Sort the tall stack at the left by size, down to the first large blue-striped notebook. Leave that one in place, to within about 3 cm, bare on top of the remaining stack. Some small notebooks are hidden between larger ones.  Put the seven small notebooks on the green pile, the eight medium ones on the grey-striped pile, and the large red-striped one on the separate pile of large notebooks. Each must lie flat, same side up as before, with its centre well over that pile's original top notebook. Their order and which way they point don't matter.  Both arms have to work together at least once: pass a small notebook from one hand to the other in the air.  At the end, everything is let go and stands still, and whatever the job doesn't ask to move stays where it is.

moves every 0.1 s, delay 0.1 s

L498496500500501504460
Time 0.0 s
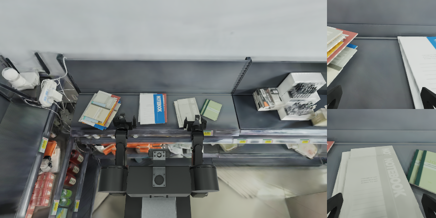C560 R559786401500537593600500500099e570810290 L446785401502536593600498498099e433809291

R499498501 L498493499499503507460
R498498501 L490482500499506515460
L487469502500509521466
L484462503501512526482
L485463502500515528495
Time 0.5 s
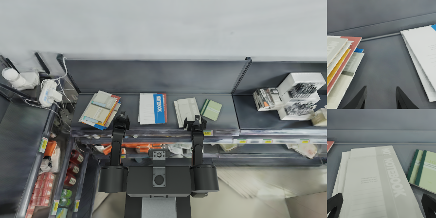C560 R559786401500537593600500500099e570810290 L441781401502542591597521488033e420805295

L482471503501519530500
L479475506502522531500
L474484506501523532500
L473487508501523532500
L468492509500521532500
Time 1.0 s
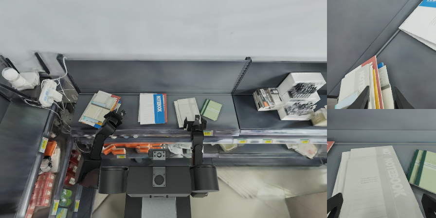C560 R559786401500537593600500500099e570810290 L433768401514545588559567456030e388783302

L468491510501521530500
L459495512501516527500
L454498513501513523500
L450505515499506518500
L447508515497501513500
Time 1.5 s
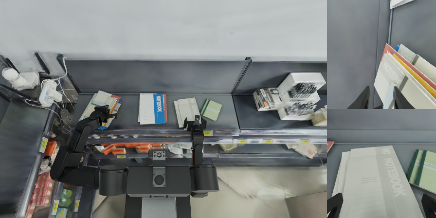C560 R559786401500537593600500500099e570810290 L416765406520552583503585447030e370757303

L455512514497500509500
L458513512497498508500
L474514508498498504500
L485513506
L493510502
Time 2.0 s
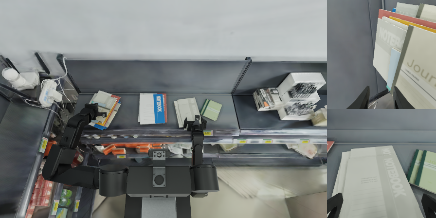C560 R559786401500537593600500500099e570810290 L399770411514556582491583445030e366748302

L496508500
L498506499
L498506499
L498506499
L498506499
L498505499
L499504499
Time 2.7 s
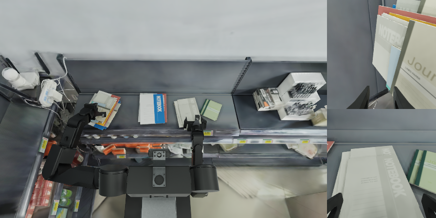C560 R559786401500537593600500500099e570810290 L398771411513556582491583445030e366748302

L500503499
L500502499
hold
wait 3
L500504500
L500508500
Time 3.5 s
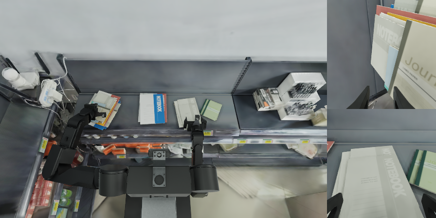C560 R559786401500537593600500500099e570810290 L398772411513557581491583444030e366748301

L501514499
L502517499
L503521499
L503523500
L505517500
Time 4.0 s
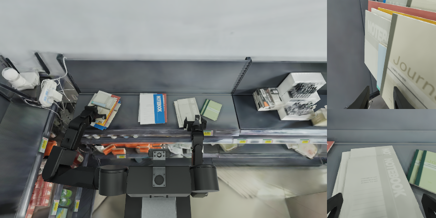C560 R559786401500537593600500500099e570810290 L396778411511556582490583445030e366749300

L506509500
L504508494
L502508489
L498508478
L496509470497501500500
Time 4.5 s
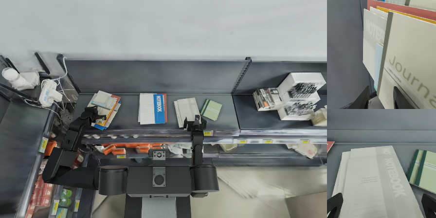C560 R559786401500537593600500500099e570810290 L395779410512554583492584447030e366749298

L493509467496501501500
L495508468497502500500
L497508475497501500500
L500508480496501500500
L504507489
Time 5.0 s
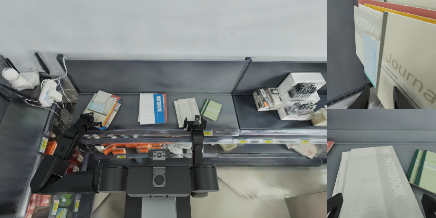C560 R559786401500537593600500500099e570810290 L391779398512555583491584446029e362739287

L505508493
L505501495
L505495495
L504488493501501499500
L503481492505501499500
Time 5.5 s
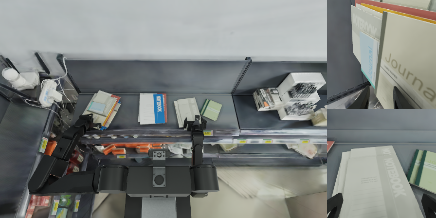C560 R559786401500537593600500500099e570810290 L391779396512557581492582444029e362737284

L500485482513501498500
L497488475520502497500
L495504462520501496500
L495503462524499491500
L494503466522499491500
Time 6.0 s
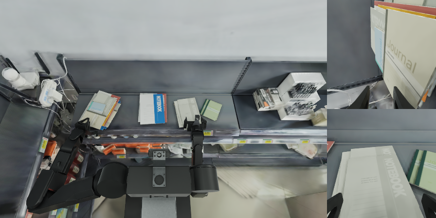C560 R559786401500537593600500500099e570810290 L388775385516530594491595471029e366742267

L492503472520498494500
L490515483515497496500
L489533490509497496500
L495531502504498497500
L498517512503497497500
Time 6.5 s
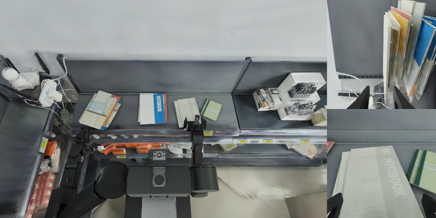C560 R559786401500537593600500500099e570810290 L387782374518503598498600497029e378761252

L504500520504499499500
L507494524503499498500
L507493522
L507492519
L503494512
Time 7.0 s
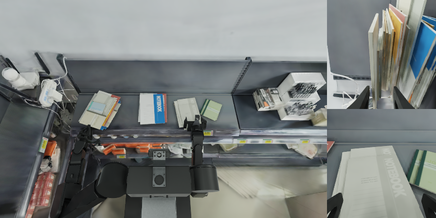C560 R559786401500537593600500500099e570810290 L389785382517501599500600499029e379768259

L502495507
L500495504
L500495504
L500495504
L500495504
L500496503
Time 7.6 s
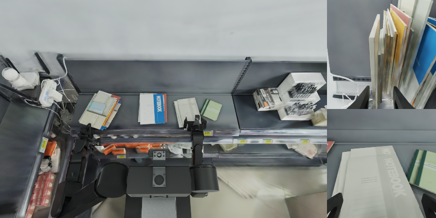C560 R559786401500537593600500500099e570810290 L389784384517500599500600500029e379769260

L500498502
hold
hold
hold
hold
L500500500500500500471
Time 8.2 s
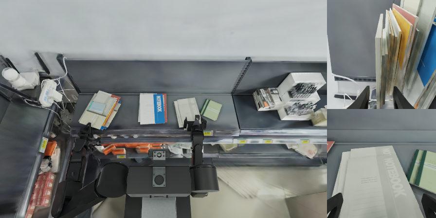C560 R559786401500537593600500500099e570810290 L389783384516499599500600501029e379769261

L500500500500500500471
L500500500500500500485
hold
hold
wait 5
R500500500500500500460 L500493498501500500498
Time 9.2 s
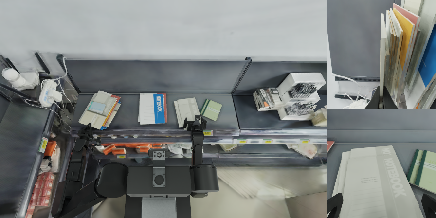C560 R559786401500537593600500500099e570810290 L389783384516499599500600501003e379769261

R500500500500500500460 L500486496502500500498
R500500500500500500460 L510479492503501500498
R500500500500500500470 L520475488504502499498
R498499500501499504486 L542475483503503499498
R496498500502498508500 L557480480502503499498
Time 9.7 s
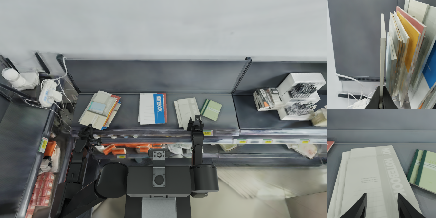C560 R558786401499537593600501501036e569810290 L392779382515499599500600501003e379768259

R493496499503495516500 L573483480502506500498
R490493499503493524500 L578487484501507498498
R491494498501493528500 L579487494501507497498
R488493498500491532500 L577484504502507497498
R488495500497490532500 L575480515505507497498
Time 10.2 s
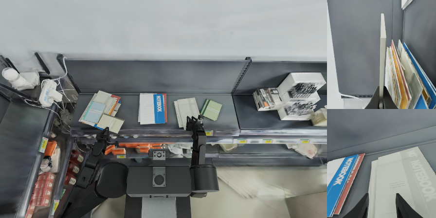C560 R550781400472527592590539517033e567810290 L423778377519503598497600497003e383773260

R489496501494489532500 L572482520505507498498
R489493503491488532500 L571486522503506496498
R489491504489488532500 L570485523503505497498
R488491504487487531500 L570485522503506497498
R487491503485485530500e499498521 L569486522503506496498
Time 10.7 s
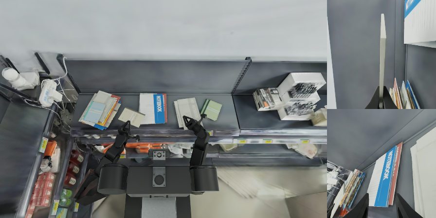C560 R541778398437514576547585523033e562811294 L456776389525503597497600498003e395791284

R486491503483484528500e508497522 L565490523502505497498
R485494502482483523500 L563495525501505498498
R476494504487486515500 L553496522501504499498
R466495506492490510500e503497517 L544497518
R454498505496491506500e500498512 L530497512
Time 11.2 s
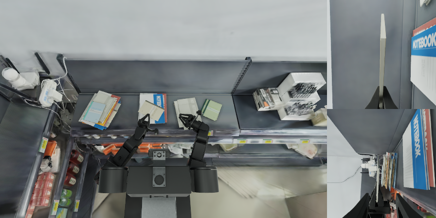C560 R531774398416501554502600502033e561810305 L485774400532500595499600500003e414801307

R452503504498493500500 L521496509500502498498
R464501510 L509495505
R466498512e490497515 L503496503
R475499513e498497513 L502495501
R481501509 L502495500
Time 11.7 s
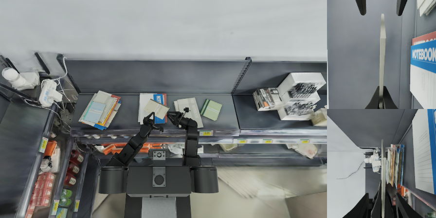C560 R512774401412500548500600499033e558809309 L491774403533501594499600499003e420802313

R492500506 L502494500
R497500503 L502494500
R498499502 L502495500
R498499502 L502496500
R498499502 L501497500
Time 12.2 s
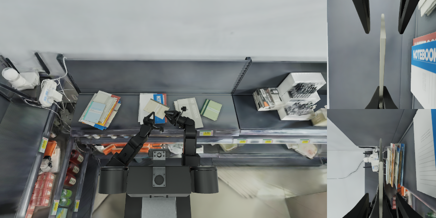C560 R509774402412500547500600499033e558808311 L491774403533501594499600500003e420802313

R498499502 L501498500
R498499501
hold
hold
hold
R500500500500499500467
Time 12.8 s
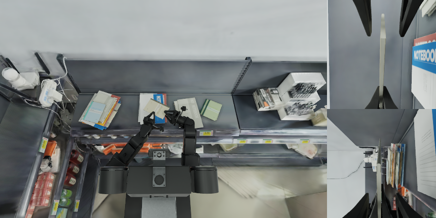C560 R509774403412500547500600499033e557808312 L492773403533500594500600500003e420802313

R500500500500499500467
R501500501500500499482
hold
hold
hold
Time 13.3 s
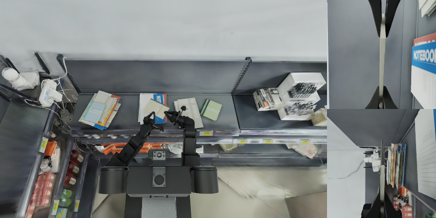C560 R508774403412500547500600499003e557808312 L492774403533500594500600500003e420802313

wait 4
L500500500500500500528
L500499500500500500528
L500500500500500500520
R503500500
R503500500
R503500500
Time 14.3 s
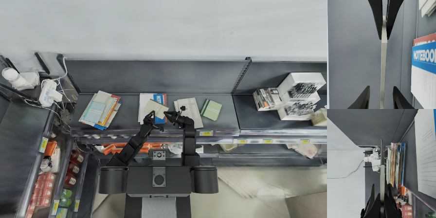C560 R508774403411500546500600499003e558808312 L492774403533500594500600500029e419801313

R502500500
L497500493
L494500485
R507500497500502500498 L484500478499500501500
R513500494500504500498 L473505475496500502500
R529499488501508500498e516504478 L453505487492498505500
R541501483501512500498e519505468 L440499500491496505500
R552505490500516498498 L431491508492495506500
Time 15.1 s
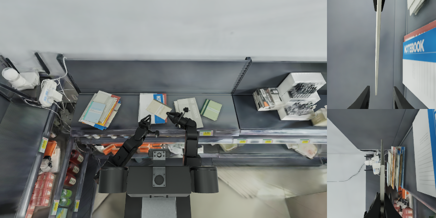C560 R515774401415500553500600499003e560809308 L483774396535510593499599490029e411799307

R554504500500519499498 L430492508491496506500
R554504507500520499498 L428487511493495507500
R556507509499521499498 L429487512492495507500
R557510511498522498498 L430489512491496506500
R557510511498522498498 L427491513491495506500
